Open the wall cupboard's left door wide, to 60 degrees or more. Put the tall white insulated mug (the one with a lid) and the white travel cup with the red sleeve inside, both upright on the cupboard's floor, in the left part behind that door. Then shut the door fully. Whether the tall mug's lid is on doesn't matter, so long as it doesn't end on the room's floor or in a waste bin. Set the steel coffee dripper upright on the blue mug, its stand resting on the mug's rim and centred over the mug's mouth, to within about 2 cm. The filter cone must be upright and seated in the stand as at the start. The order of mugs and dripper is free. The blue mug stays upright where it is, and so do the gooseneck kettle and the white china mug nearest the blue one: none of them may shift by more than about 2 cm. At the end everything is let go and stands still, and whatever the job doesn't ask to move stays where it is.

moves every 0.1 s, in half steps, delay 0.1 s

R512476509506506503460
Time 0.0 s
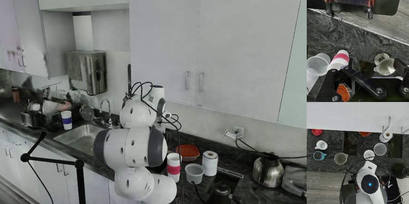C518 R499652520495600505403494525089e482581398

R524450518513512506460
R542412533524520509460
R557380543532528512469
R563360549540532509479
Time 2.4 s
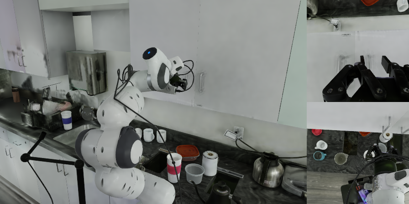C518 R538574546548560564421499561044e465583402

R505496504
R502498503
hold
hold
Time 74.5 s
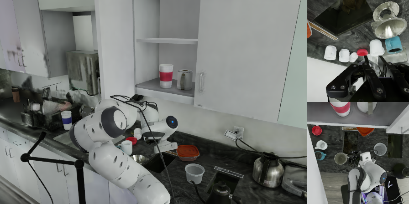C518 R496669562471569566408499461028e451580430

R458602459500492493500
R461602456500492493500
R462602450502492492500
R474576459500492493500
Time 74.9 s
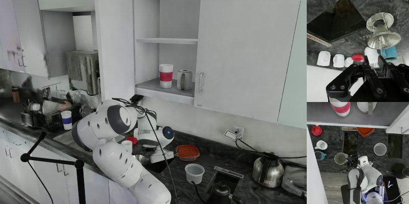C518 R489682558469568566409499458028e454578431

R478570457502494492500
R479562459503494494500
R478564457503494494500e520490502
R484554461500494493500e519490501
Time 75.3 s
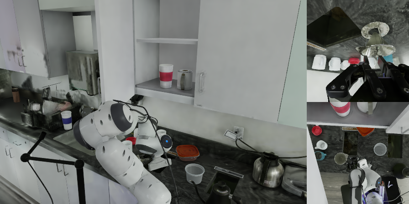C518 R486689555468567567410500457028e455578433

R485548462500494493500
R487542466500496493500
R487540466503496494500
R489540465500496493500
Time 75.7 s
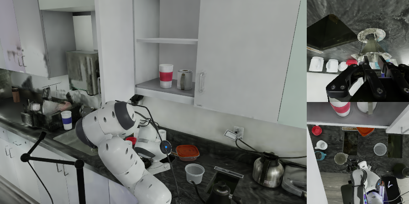C518 R484694552467566568410500456028e457576434

R490538467500496493500
R490536467500494493500e513494499
R488534468501494495500e516494500
R488534468501494495500
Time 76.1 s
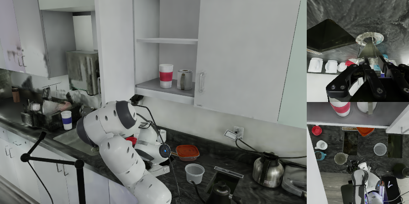C518 R483696551466565568411501455028e458576435

R493528472501496495500
R495524475500496493500
R496518477499496494500
R496516477499496494500
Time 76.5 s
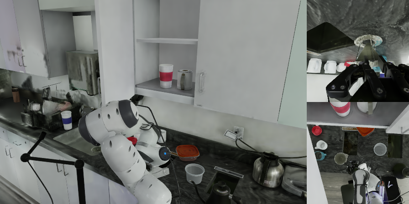C518 R483698550466564569411501455028e459575436

R496516477499496494500
R496516477499496494500
R498514480499498494500
R501510486
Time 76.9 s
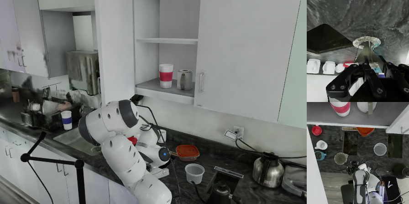C518 R482699548466565568411502454028e459575435

R503504494
hold
R504496502
R502496503
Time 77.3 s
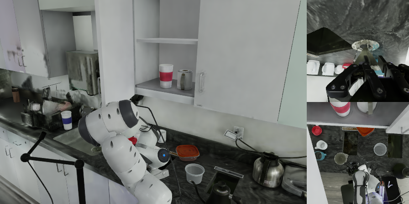C518 R482700547467566567412503453028e460575435

R502496503
R501496502
R499496503
R499496503
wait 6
R492514514
R485528527
R480542537
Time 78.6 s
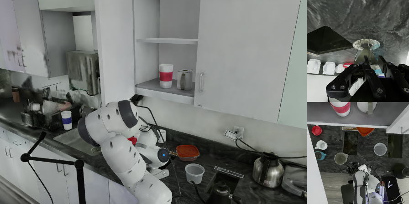C518 R482700547467565568411504454028e460575435

R478552545500496500500
R481552548
R482550549
R483542547
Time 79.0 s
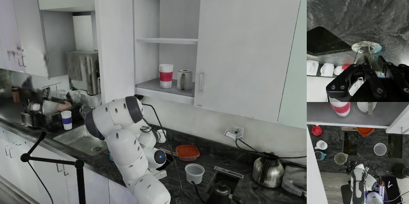C518 R480706551469566568412506454028e465573444

R483536542
R482526538
R484520532e619498563
R487512526
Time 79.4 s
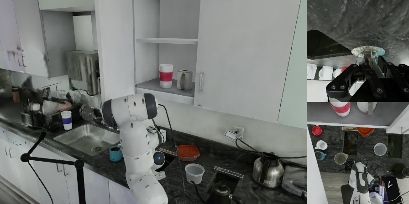C518 R478710555468566568412505454028e478571455

R490508519
R493504516501498502472
R495500512501498502472
R497498511501498502475
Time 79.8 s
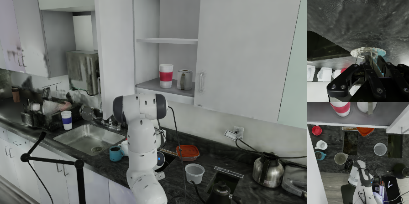C518 R477712557467566568412504453020e486571459

R499498510501500502486
R501498509
R500500507
R499500505
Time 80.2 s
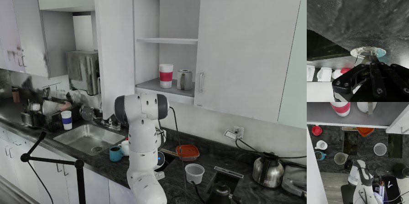C518 R477712558467566568412504453003e488571460

hold
hold
hold
hold
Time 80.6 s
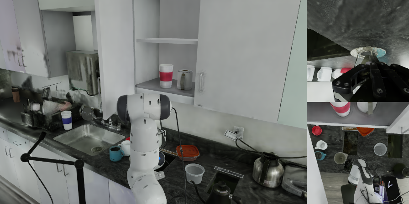C518 R477712558466565568412503453003e490571461

hold
R500476500
R498454501
R498426501e308514398
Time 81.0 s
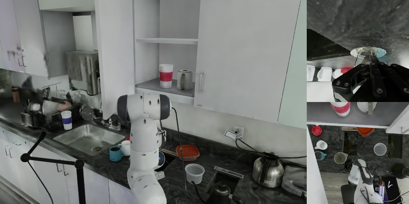C518 R477711559466565568411503454003e488571459

R496406500e298522374
R498422492
R498444485
R501468481
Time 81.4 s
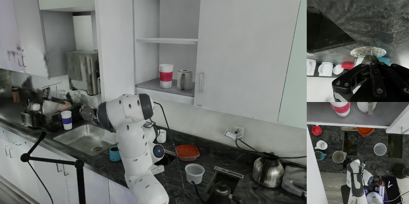C518 R476702561467566568412504454003e472572451

R504486479
R504494484
R503496485
R498496489
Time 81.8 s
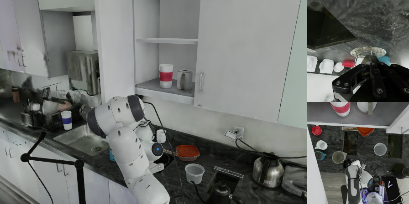C518 R477700560468566568412505454003e464574446

R496496493
R495496496
R495496499
hold
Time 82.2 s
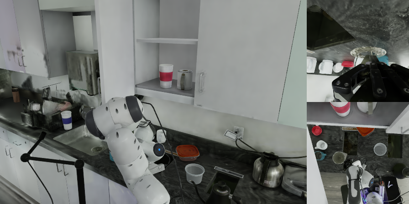C518 R476699559466566568412503453003e463574444

hold
hold
hold
hold
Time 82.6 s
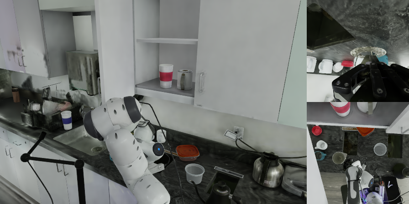C518 R476699559467566568412503453003e462574443

hold
hold
hold
hold
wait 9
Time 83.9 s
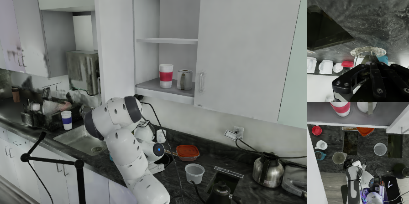C518 R476699558467566568412503454003e462574444

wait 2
R491484517501490497498
R483468531501480497498
R469448550502470499498
R461432564501466502498
R457428569500464504498
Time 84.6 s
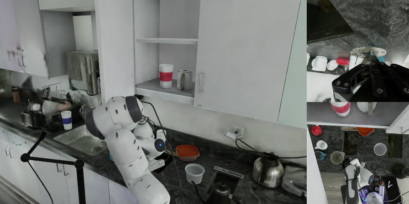C518 R474695562461566564418506444003e464574444

R453428571499462505498
R455438565497462506498
R455446563497460506498
R458460559497460506498
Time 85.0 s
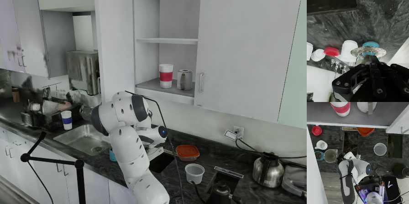C518 R468685571449567554431507428003e469572448

R459472558497460506498
R456484555498460508498
R451490556497460511498
R442490559497460511498
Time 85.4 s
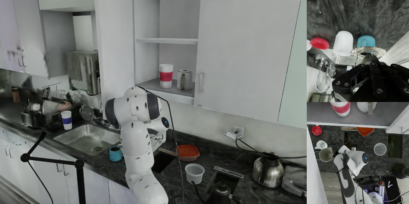C518 R462682578438568539452507413003e485572457

R436488565499460510498
R425484571499462510498
R416482574499464510498
R412490571498468508498
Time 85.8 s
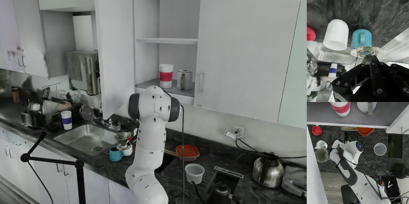C518 R455680585430568524473505404003e503575468

R416500567498472508498
R435504551497482506498
R450520538497490506498
R465528527496494505498
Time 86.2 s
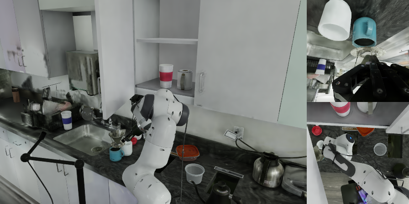C518 R446680591427566515485506401003e512581478

R473530520
R478532517
R481528515
R484526512
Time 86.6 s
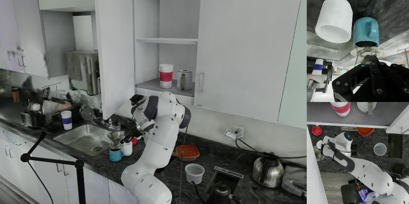C518 R444684593425565512487504401003e515585483

R485520511
R486518508
R486520508
R486522508
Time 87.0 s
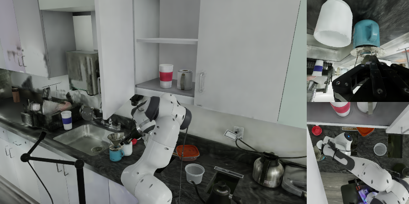C518 R444687594425565512487503401003e516587485

R488522507
R488518507
R488512507
R488508507
